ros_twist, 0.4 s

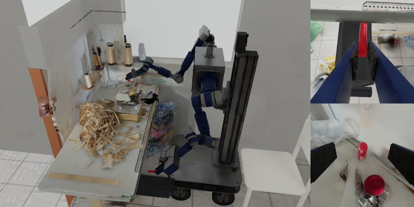R 608 -401 90, 53 -58 -62, -74 -67 0, 85. L 248 557 36, 60 0 -80, 1 -100 0, 14. Camera 113 1616 1232, 12 -82 -56, -99 -14 0

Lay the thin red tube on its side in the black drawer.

right_twist: {linear: {x: 0.008, y: -0.005, z: -0.014}, angular: {x: 0.00, y: 0.00, z: 0.01}}
right_gripper: {position: 0.043}
left_twist: {linear: {x: 0.022, y: 0.004, z: -0.049}, angular: {x: 0.01, y: 0.00, z: 0.00}}
left_gripper: {position: 0.000}
